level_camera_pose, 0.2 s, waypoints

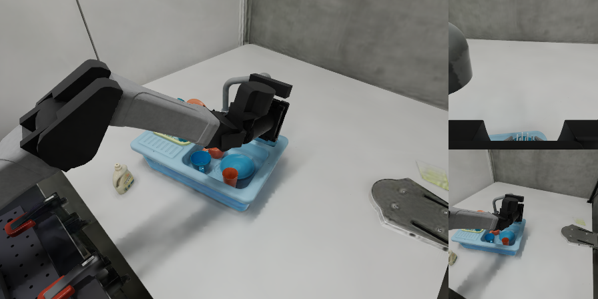R 133 417 540, 55 29 78, 81 2 -58, 26. Camera 568, 0 68 73, 100 0 0
R533604385555529578581502442026

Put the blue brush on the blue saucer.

R534598387555526579582501443015
